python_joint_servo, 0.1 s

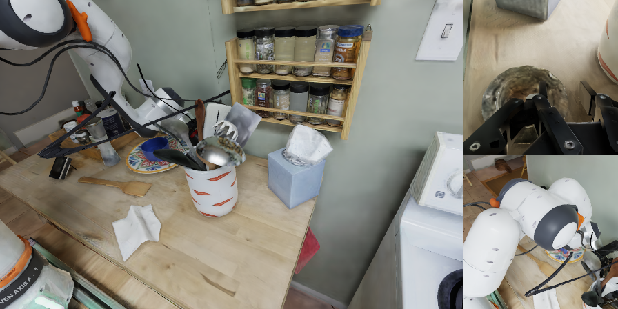R joints 4 36 -4 -111 -61 117 -36, 552 -178 31, -12 -81 -57, -99 16 -2, 41. Camera 36 -538 530, 68 43 -59, 47 -88 -9
arm.servo_j([0.078, 0.629, -0.073, -1.943, -1.056, 2.033, -0.620])
arm.gripper.move(0.041)

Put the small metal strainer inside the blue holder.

arm.servo_j([0.067, 0.642, -0.076, -1.938, -1.075, 2.074, -0.614])
